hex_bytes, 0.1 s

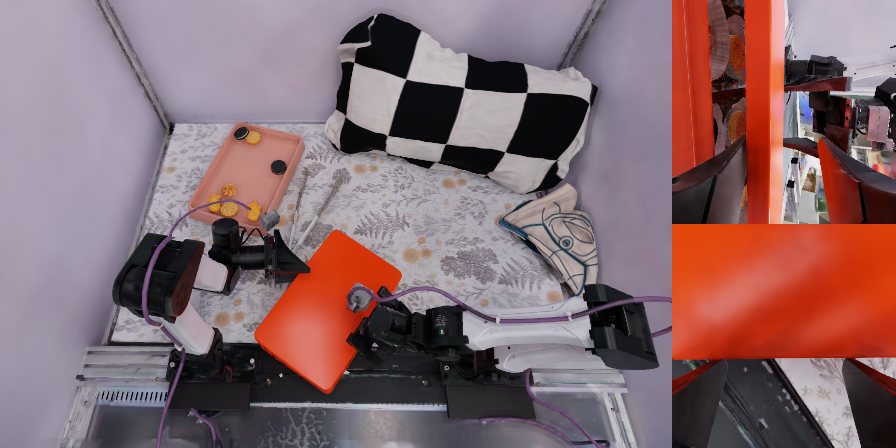R 64 906 247, -55 75 37, 56 0 83, 89. L -90 862 380, 98 15 10, 16 -98 -9, 49. Camera 971, -2 86 50, 100 2 0

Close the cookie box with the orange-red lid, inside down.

80080080080080080000380080080080080080070F
